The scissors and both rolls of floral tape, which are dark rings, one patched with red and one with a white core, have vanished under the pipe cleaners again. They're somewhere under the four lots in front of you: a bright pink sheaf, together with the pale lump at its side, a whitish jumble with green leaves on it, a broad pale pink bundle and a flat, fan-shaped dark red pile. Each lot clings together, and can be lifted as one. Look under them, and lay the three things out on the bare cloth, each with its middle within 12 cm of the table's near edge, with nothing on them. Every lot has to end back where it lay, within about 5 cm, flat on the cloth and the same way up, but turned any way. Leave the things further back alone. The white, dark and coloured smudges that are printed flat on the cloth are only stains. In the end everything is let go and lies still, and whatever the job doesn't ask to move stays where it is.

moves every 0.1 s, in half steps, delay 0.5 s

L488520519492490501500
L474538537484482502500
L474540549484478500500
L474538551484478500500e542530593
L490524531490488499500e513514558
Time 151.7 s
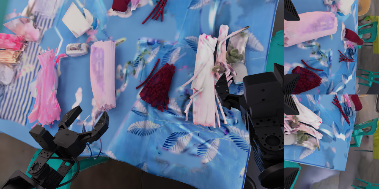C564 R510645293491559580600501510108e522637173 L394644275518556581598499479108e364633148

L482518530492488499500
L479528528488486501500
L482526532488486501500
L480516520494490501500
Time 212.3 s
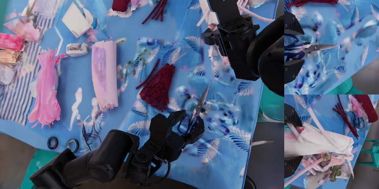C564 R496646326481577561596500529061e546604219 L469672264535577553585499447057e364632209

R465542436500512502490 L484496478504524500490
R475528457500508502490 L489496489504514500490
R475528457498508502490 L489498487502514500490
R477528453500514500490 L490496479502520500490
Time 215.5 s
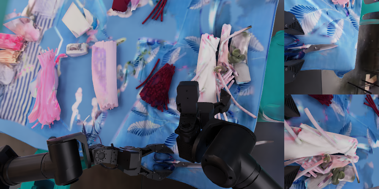C564 R479677288504577564600500494102e532632187 L449679228564577493490500400058e330604211

hold
hold
hold
hold
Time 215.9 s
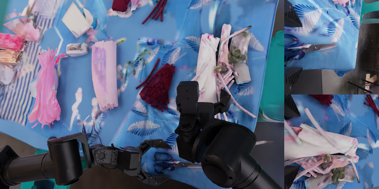C564 R479677288504577564600500494102e532632187 L449679227564577493490500401088e330603211

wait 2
R500454500 L500458500
R500406500 L500416500
R511386491 L491400507
R523400472 L475410509
R535432458504500500506e523496474 L457440509502500498512
R537454454502500500506e528496463 L450460510502500498512
R536470450500500500505 L447476506502500500510
R528476465 L463480504
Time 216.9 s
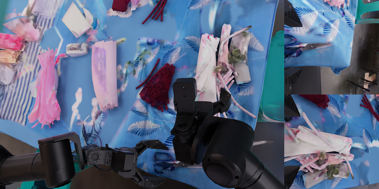C564 R480666286505578563600499494102e533631189 L448670227564577492490499401088e328600212

R514490483 L468484502500500500509
R504498496 L470484503500500500508
Re517490506 L471486505500500500507
Re521486506 L480488502
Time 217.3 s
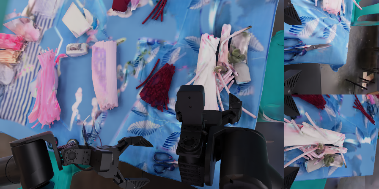C564 R486653278504577564600500494106e537630186 L439659228564576493490500401097e321590207

L481492504
L483494504
L485494504
L486494502
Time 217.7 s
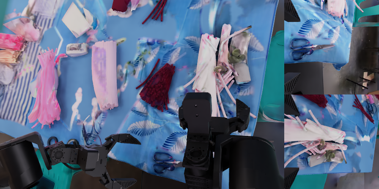C564 R488651275504576564600500494108e540629183 L433656229564577493490500401104e317584202

Re519486508 L486494502
Re521484508 L488494503
L494496501
hold
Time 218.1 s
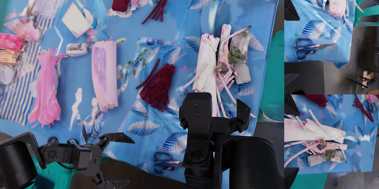C564 R489651275504576564600500494108e542627184 L429654229564576493489500401108e315580198

hold
hold
hold
hold
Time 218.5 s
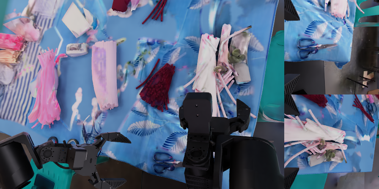C564 R489651275504576564600500494108e544626185 L426653229564576493489500401108e314578196

hold
hold
hold
hold
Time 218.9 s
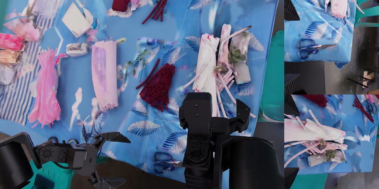C564 R488651275504576564600500494108e544626185 L426653229564576493489500401108e314577196

hold
hold
hold
hold
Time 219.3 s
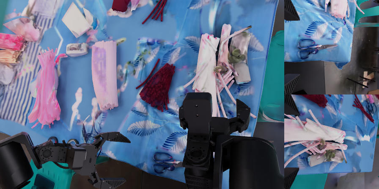C564 R488651275504576564600500494108e545625185 L426653229564576493489500401108e314577196

hold
hold
hold
hold
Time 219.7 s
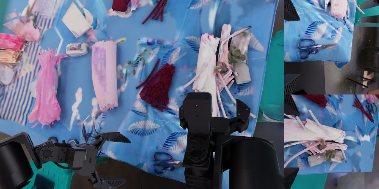C564 R488651275504576564600500494108e545625185 L426653229564576493489500401108e314577196

done
